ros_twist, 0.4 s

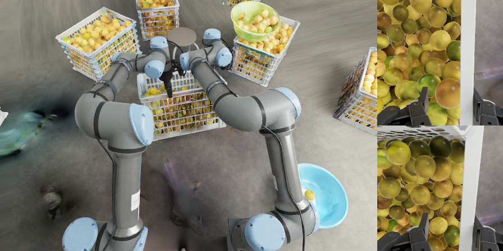R 760 -155 388, -17 5 -98, -97 -21 15, 50. L 718 40 388, -9 -10 -99, -97 -21 11, 51. Camera -92 -36 1331, 54 -2 -84, -2 -100 1

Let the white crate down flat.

right_twist: {linear: {x: -0.031, y: -0.007, z: -0.015}, angular: {x: 0.04, y: -0.10, z: 0.00}}
right_gripper: {position: 0.050}
left_twist: {linear: {x: -0.033, y: -0.006, z: -0.013}, angular: {x: 0.02, y: -0.09, z: 0.00}}
left_gripper: {position: 0.050}
